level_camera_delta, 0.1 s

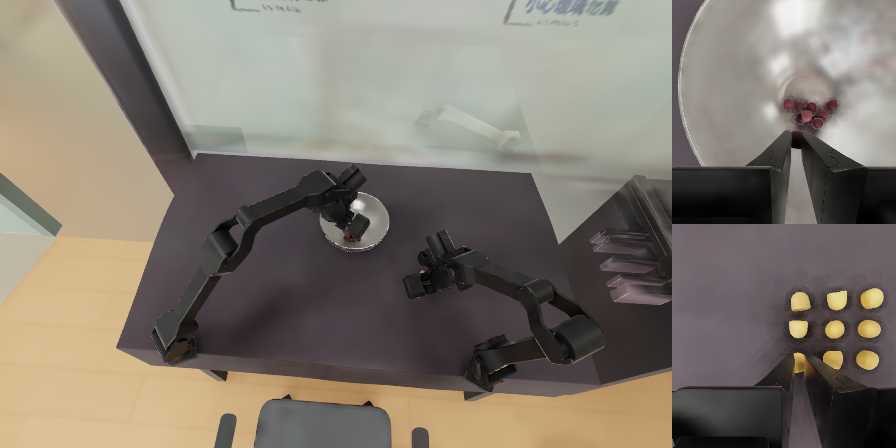R 284 916 406, -7 96 25, 96 0 27, 7. L 26 833 566, 20 94 27, 81 0 -59, 7. Camera 936, 1 83 56, 100 -1 0

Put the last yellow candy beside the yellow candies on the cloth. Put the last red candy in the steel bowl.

R500506501500500500501 L514541520501501499502
